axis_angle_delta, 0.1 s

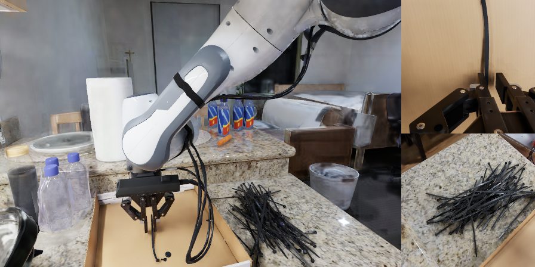R 564 327 25, 2 0 -100, 26 96 0, 18. Camera 12 449 417, 87 -43 -25, -45 -89 -2

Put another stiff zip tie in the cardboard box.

position: -0.2 -0.2 3.2; rotation: 0.43 0.32 0.85 0.1; gripper: 1.8
